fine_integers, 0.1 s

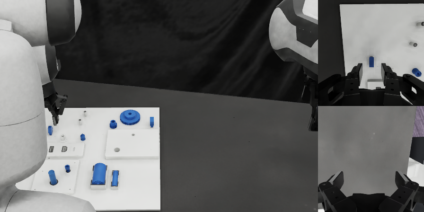R 335 -253 315, 2 -2 -100, -100 1 -2, 85. L 511 403 65, 0 0 -100, 11 -99 0, 32. Camera -340 -7 908, 74 8 -67, 10 -99 0
33517,-25326,31506,-22121,22238,-451,8496,51149,40348,6501,31366,1674,-20,3207

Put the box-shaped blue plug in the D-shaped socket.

33518,-25325,31508,-22122,22236,-453,8494,51147,40440,6085,31373,1532,-14,3198
